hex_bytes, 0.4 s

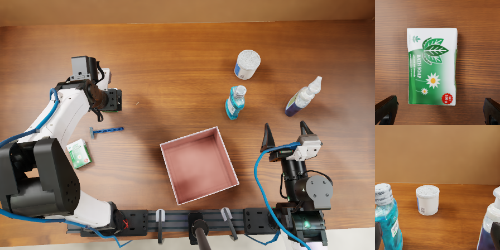R 269 598 186, -4 2 100, 100 -2 5, 96. L -270 723 311, -6 95 31, 100 5 5, 76. Camera 787, 0 95 30, 100 0 0

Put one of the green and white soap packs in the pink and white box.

8008008008008008000007F78067FE7FD80C7F7346
